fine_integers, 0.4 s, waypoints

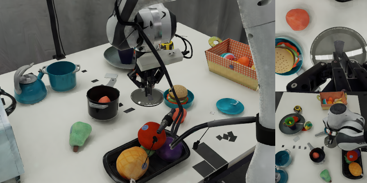R 596 -144 104, -3 -3 -100, 21 98 -3, 11. Camera -101 368 698, 68 -46 -57, -56 -83 0
59624,-14373,10375,-3305,-31015,441,1149

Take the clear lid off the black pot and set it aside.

58999,-15289,5752,-3073,-31203,14,54
